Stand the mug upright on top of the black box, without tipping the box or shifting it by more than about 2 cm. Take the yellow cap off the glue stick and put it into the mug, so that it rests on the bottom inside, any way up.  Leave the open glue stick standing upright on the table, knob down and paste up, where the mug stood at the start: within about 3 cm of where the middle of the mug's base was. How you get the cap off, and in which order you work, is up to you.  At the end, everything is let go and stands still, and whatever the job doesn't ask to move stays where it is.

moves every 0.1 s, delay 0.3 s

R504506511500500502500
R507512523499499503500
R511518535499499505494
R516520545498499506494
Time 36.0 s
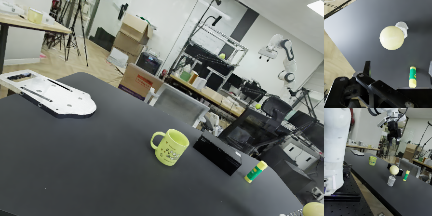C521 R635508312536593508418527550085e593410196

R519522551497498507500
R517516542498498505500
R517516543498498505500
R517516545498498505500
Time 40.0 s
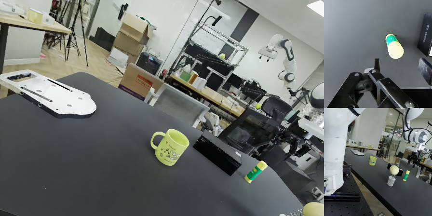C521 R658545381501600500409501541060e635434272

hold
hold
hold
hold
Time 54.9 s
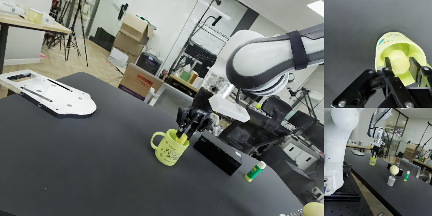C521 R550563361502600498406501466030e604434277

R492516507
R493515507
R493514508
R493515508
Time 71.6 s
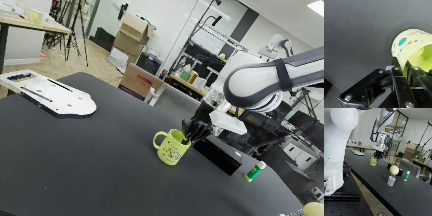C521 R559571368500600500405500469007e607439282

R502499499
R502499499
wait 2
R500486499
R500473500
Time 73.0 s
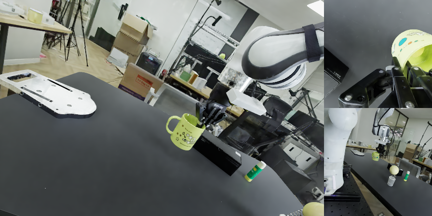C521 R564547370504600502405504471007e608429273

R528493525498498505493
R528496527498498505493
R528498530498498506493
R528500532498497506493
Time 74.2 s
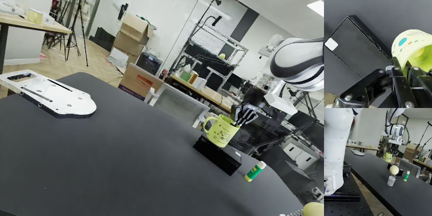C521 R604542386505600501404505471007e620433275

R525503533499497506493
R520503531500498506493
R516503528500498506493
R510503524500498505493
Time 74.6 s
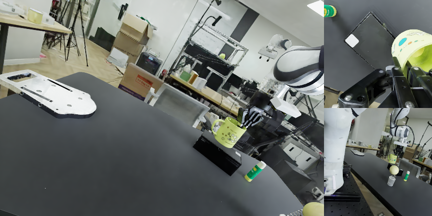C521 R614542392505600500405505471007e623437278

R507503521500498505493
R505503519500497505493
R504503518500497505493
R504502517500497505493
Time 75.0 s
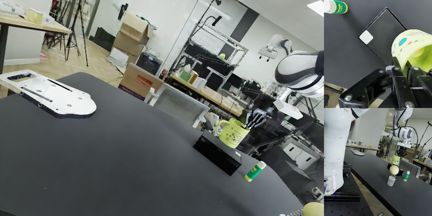C521 R620542396504600500404504471007e625441281

R504502517500498505493
R504502516500498505493
R504503516500498505493
R501503514500498505493
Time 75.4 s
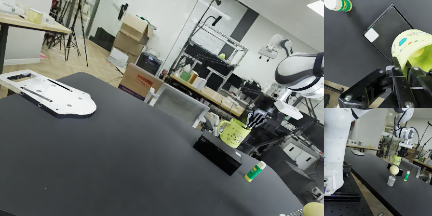C521 R623542398504600500404504471007e626442282

R499503512500497505493
R497503511500497505493
R496502510500497505493
R496502510500498505493
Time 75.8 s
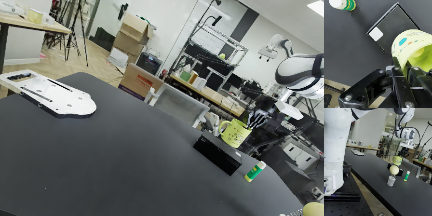C521 R625543399504600500404504471007e626444283

R496502510500498505493
R495501510500498505493
R495500509501499504493
R496498506
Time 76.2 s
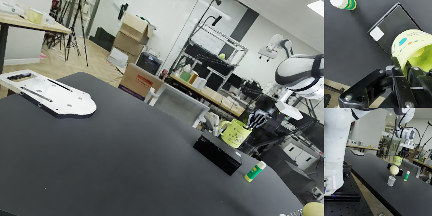C521 R625543399503600499405503470007e626445284

R497497503
R498497501
R500498499
R500499498
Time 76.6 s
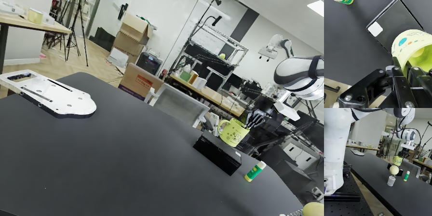C521 R624544402500600500405500469007e627447285

R501500498
R501500498
R501500498
R500500498
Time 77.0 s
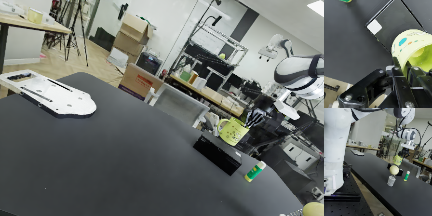C521 R624543402499600500405499469007e627447285

R500500498
R500501498
R500501498
R500501498
R500501498
R500500498
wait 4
R500504500
R500510500
R500510500
R501512502
R501513504
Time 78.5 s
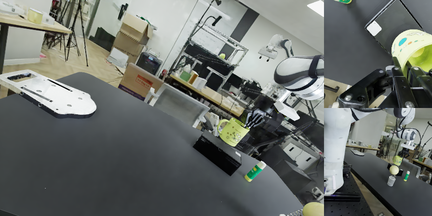C521 R623544401499600499405499469007e627447285

R502514506
R502513507
R502513508
R502514508
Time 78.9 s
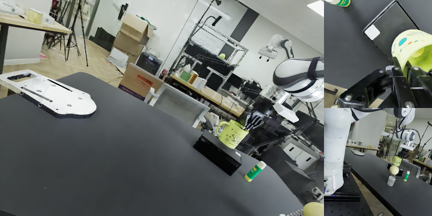C521 R623546400499600498405499468007e627448285

R502515508
R503515508
R503512508
R504509508
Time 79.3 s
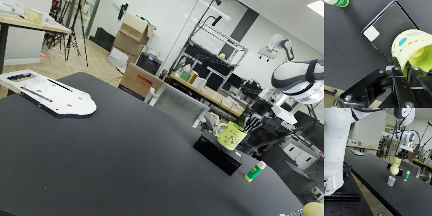C521 R623549399499600498405498468007e627448285

R504507509502501498493
R504506509502501498493
R504505508
R502504507
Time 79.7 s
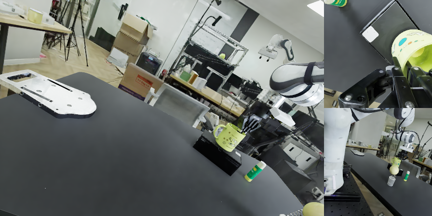C521 R623550400498600498405498468007e628449286

R501502505
R500500505
R500500504
R500500503
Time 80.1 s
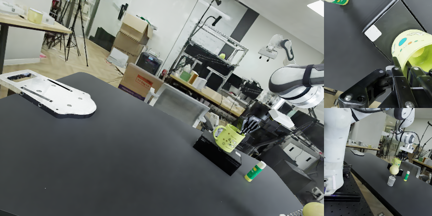C521 R624552401499600499405499469007e628450286

hold
hold
R501500498
R501500498
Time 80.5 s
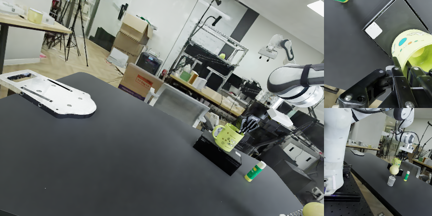C521 R623552402500600500405500469007e627450286

R501500497
R501500497
R501500497
R501500497
R501500497
R501500497
R501500497
R501500498
R500500498
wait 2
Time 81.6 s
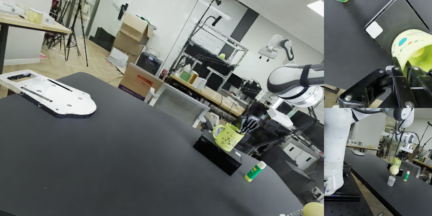C521 R624552402500600500405500469007e627451287

R500500499500499500526
R500500499500499500526
R500500499500499500525
R499500500500499500516
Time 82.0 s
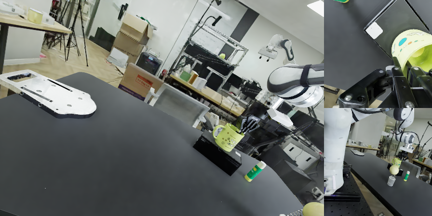C521 R624552402500600500405500469007e627451287

R499500500500499500508
hold
hold
hold
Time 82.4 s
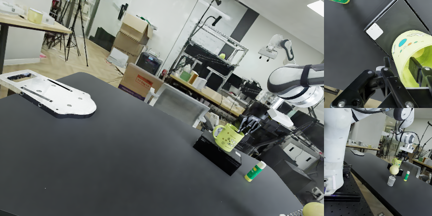C521 R624552401500600499405500469032e627451287

hold
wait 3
R499486500
R500472500
R503454498
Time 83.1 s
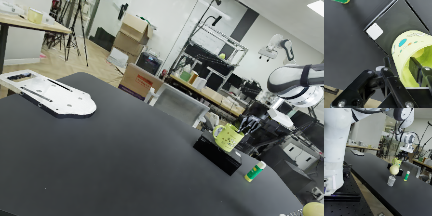C521 R624552402500600499405500469032e627450286

R506441497
R518455490500504501509
R529475483500507502509
R536495478500509503506
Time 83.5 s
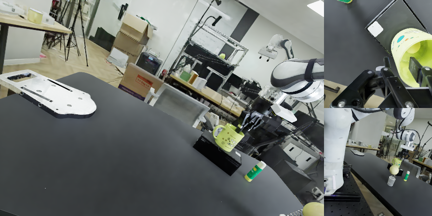C521 R624542402502600500405501468032e627447285

R539511474499510503507
R539517473500510503507
R537518475501510503506
R526514481502509503500
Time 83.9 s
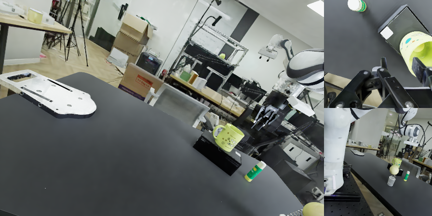C521 R635535398503600499404502474042e629443281

R525512482503509502507
R523511483503509502507
R523510483503509502506
R521509484502509502500
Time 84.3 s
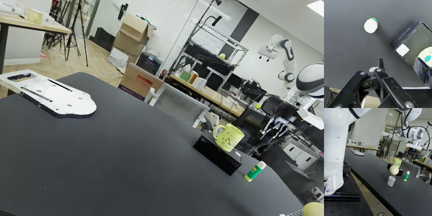C521 R646540392501600498402501480050e634441278

R517508487503508501500
R513506490503507501500
R509505492503507501500
R507504493503506502500
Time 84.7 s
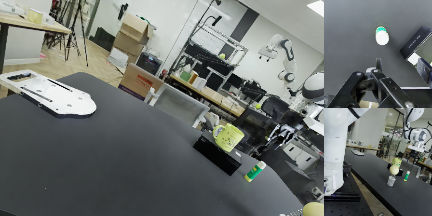C521 R655543388501600497401501485056e637439276

R506504493503506502500
R506504494503506502500
R507504494503506502500
R507504494503506502500
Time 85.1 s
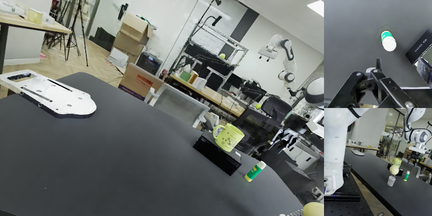C521 R657544386501600498401501487056e638439275

R504502495503506501500
R501501496503505501500
R499500498503505501500
R498500498503504501500
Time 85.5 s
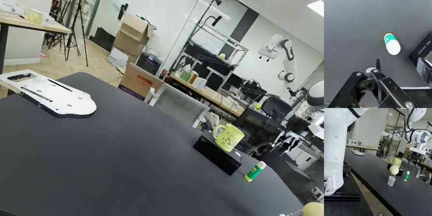C521 R660545385501600498401501489056e638439275

R498500498503504502500
R498501498503504502500
R499501498502504501500
R500500498
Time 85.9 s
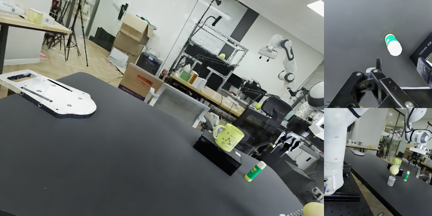C521 R659545385501600498401501489056e638438274

hold
hold
hold
hold
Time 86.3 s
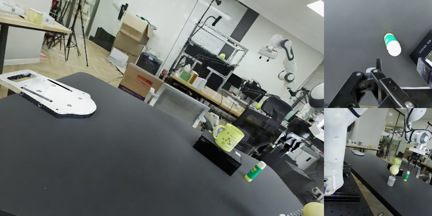C521 R659546384500600500400500493056e638437274

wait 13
R501513501
R501525501
R501539502
R500546502
R501537501
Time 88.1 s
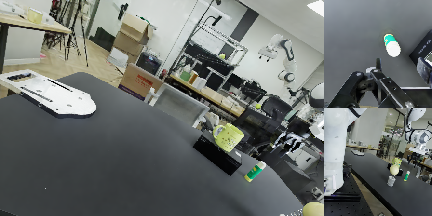C521 R659547384500600500400500493056e638438274

R501533501500499499495
R502527501500499498495
R503524502
R504521502
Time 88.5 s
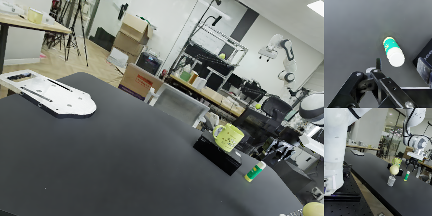C521 R658559384498600499400498494055e639443277

R504519502
R504516503
R504513503
R504512503
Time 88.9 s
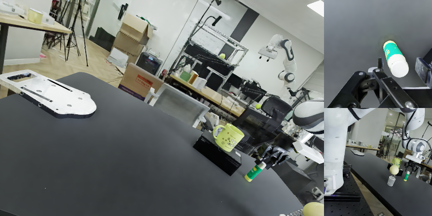C521 R658566384498600499400498493051e640445279

R504511504
R504511504
R504510504
R504507504
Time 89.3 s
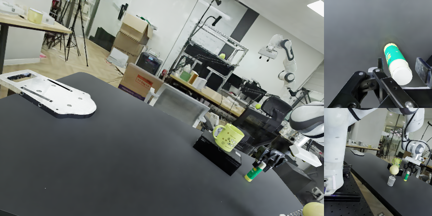C521 R658569383498600499400498493051e640447280

R504505504
R504503504
R504502504
R503501504
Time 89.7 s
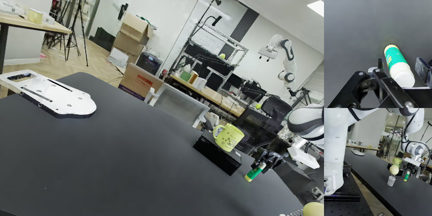C521 R658571383498600499400498493051e641448281

R501501503
hold
hold
hold
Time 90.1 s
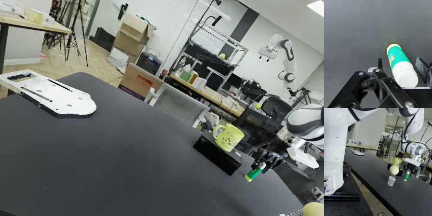C521 R659572384500600500400500493051e641449281

hold
hold
R500500499500500501460
R500500499500500501460
R500500499500500501460
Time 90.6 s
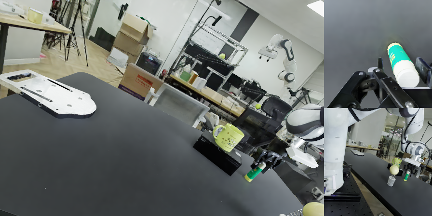C521 R659572385501600500400501493051e641449281

R500500499500500501461
R500500499500500501468
R500500499500500501468
R499500499500500501468
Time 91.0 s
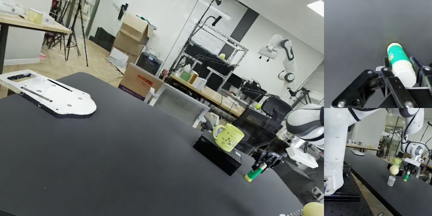C521 R659572385501600500400501493032e641449281

hold
hold
hold
hold
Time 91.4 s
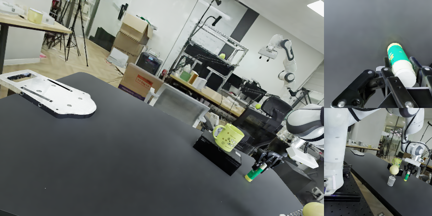C521 R660572384500600500400500493032e641449281

R498486499
R498473498
R491466487
R483462475
R480467466
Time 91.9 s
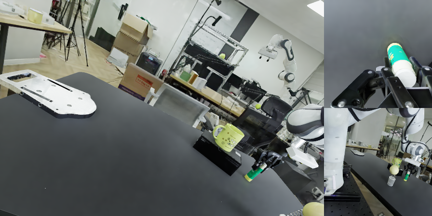C521 R659571385500600500400500493032e641448280

R474476456
R471484450
R468490447
R475492456
